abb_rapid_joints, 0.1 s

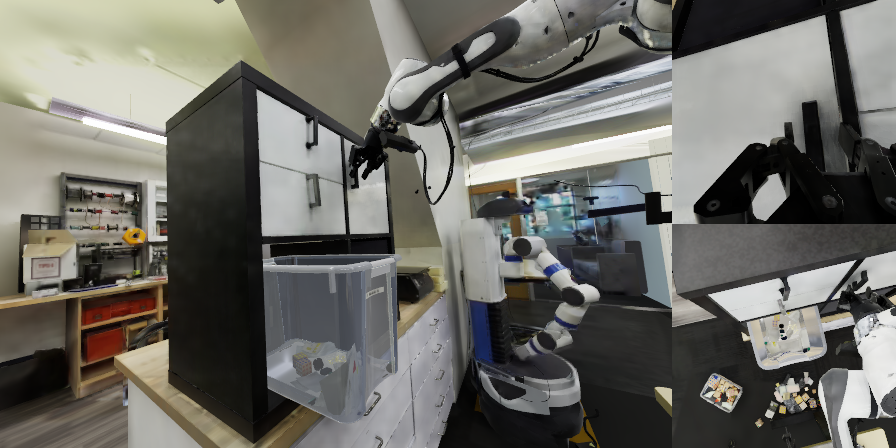R joints -8 8 -6 -91 -8 148 12, 756 -185 593, 70 -25 -67, 35 94 1, 49. Camera 382 513 379, 56 -82 7, -82 -57 -6
MoveAbsJ [-7.8,8.5,-5.6,-91.1,-7.9,147.8,12.0], vmax, fine, tool0;
g_MoveTo 48.8;

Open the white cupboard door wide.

MoveAbsJ [-7.8,10.8,-5.8,-88.0,-8.6,146.8,12.6], vmax, fine, tool0;
g_MoveTo 25.5;
